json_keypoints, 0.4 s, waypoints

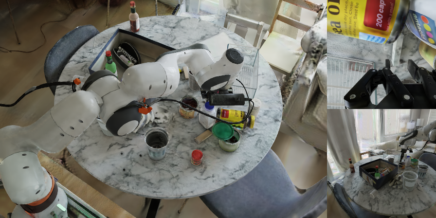R 729 -279 54, 9 18 -98, -61 79 9, 38. Camera -144 -608 1266, 48 32 -82, 56 -83 0
{"arm": {"points": [718.6, -300.8, 171.3, 746.7, -302.2, 51.1, 711.4, -256.4, 56.4]}}

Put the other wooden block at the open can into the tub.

{"arm": {"points": [721.9, -290.6, 137.6, 751.2, -293.7, 17.7, 718.7, -246.2, 22.5]}}
